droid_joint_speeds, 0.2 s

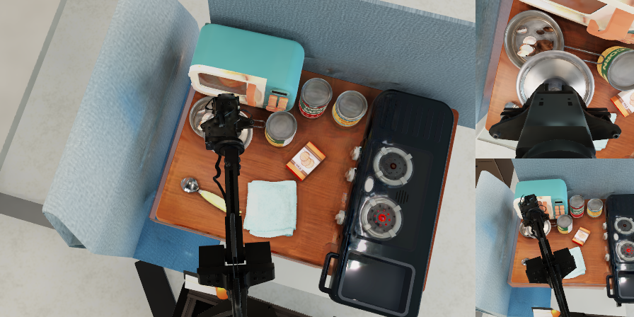R joints 20 25 -14 1 73 -2, 385 142 105, 2 1 -100, 35 -94 -1, 16. Camera 147 46 1039, 20 6 -98, 28 -96 -1

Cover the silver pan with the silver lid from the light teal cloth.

[0.14, 0.59, -0.95, -0.03, 0.34, -0.02, 1.00]
